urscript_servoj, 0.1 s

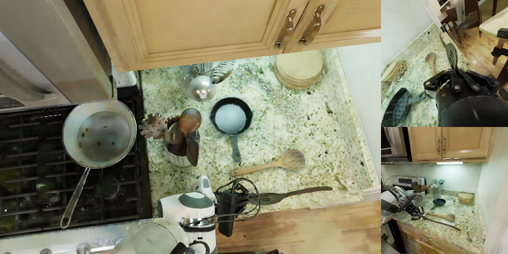R joints -103 -33 126 -155 -57 139 17, 344 -99 45, 12 -88 -46, -84 16 -52, 7. Camera 263 112 1104, 31 -1 -95, -5 -100 -1
servoj([-1.7987, -0.5783, 2.2010, -2.7003, -0.9864, 2.4322, 0.2950])
rq_move(236)

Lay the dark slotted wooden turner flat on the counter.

servoj([-1.8327, -0.6146, 2.2341, -2.6642, -0.9563, 2.4513, 0.2898])
rq_move(255)
